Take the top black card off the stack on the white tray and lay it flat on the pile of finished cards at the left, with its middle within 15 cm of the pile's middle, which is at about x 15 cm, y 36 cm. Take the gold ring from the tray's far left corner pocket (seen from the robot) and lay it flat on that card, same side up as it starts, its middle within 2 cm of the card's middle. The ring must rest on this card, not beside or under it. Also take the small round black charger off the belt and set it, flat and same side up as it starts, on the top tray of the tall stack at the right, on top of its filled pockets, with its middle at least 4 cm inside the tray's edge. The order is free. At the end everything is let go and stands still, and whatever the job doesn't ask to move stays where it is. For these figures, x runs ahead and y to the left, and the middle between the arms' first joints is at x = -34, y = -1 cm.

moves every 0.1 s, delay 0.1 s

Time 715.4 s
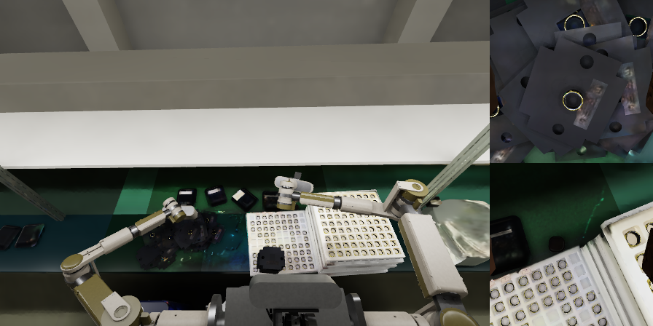C552 R555755414530581550593487464084 L414806395500598522600500499083

R496557528500504503500
R501566528500504501500
R505571524500504500500
R509573517
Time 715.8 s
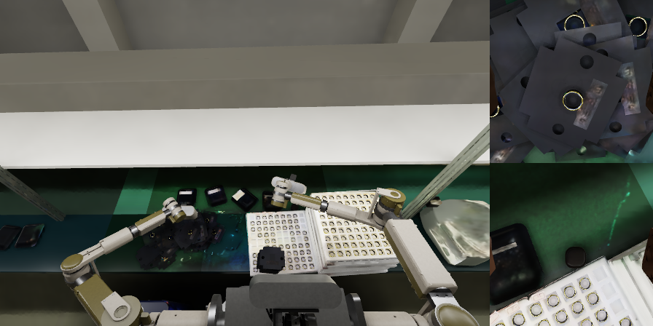C552 R554780427530582549591491459084 L414806395500598522600500499083

R513571510499501498500
R516567504499501496500
R516561499499500496500
R516551496498500497500
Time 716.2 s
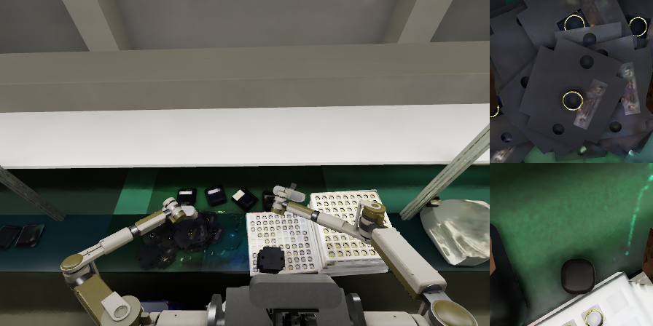C552 R559809432534581548590488458084 L414806395500598522600500499083

R511537495499500498500
R507521496500500498500
R502508497
R500502499
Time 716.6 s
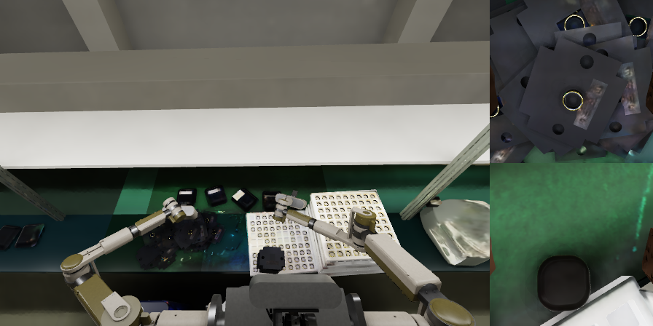C552 R564822431536580547589485458084 L414806395500598522600500499083

hold
hold
hold
R499504498499499500475
R499509497499499500475
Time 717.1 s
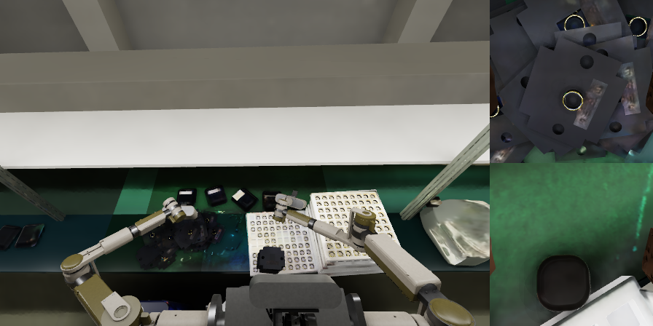C552 R564823431536580547590484458075 L414806395500598522600500499083

R499511497500500500492
R499512497
R499512498
R500512499
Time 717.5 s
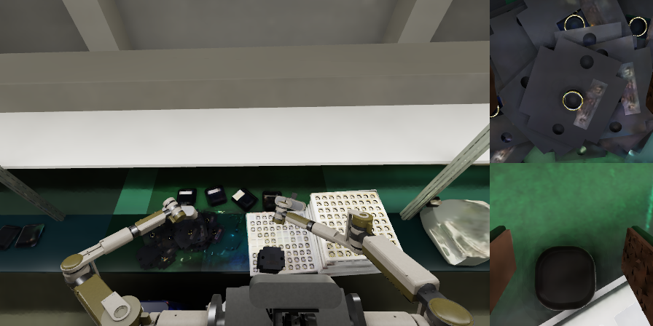C552 R563827430536581547590484459060 L414806395500598522600500499083

R499512499
R499512499
R499509499
R500506499
